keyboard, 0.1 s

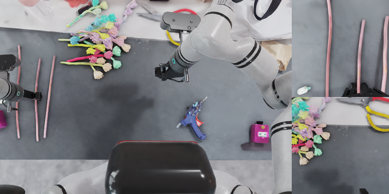R 56 727 159, -22 97 -8, 97 23 4, 0. L -402 842 107, 0 100 0, 100 0 5, 21. Camera 854, 0 99 13, 100 0 0

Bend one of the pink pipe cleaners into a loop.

L> a1 r2 x1
